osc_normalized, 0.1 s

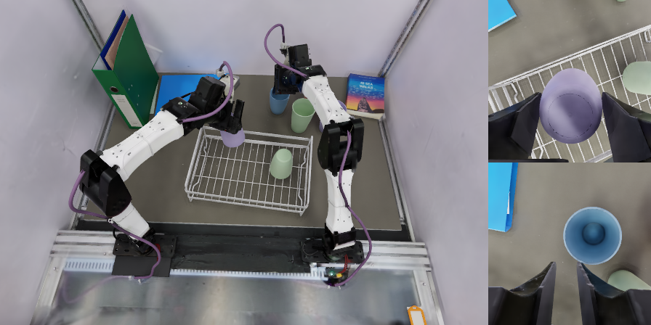R 551 -127 160, 61 32 -72, 23 -95 -22, 25. L 353 37 224, 59 -41 -69, -44 -89 15, 68. Camera -191 -28 970, 47 2 -88, 3 -100 0

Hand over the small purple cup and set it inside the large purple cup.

[-0.052, -0.018, 0.079, 0.142, 0.027, -0.024, 0.41, 0.036, -0.014, 0.050, -0.163, 0.032, 0.048, 0.36]
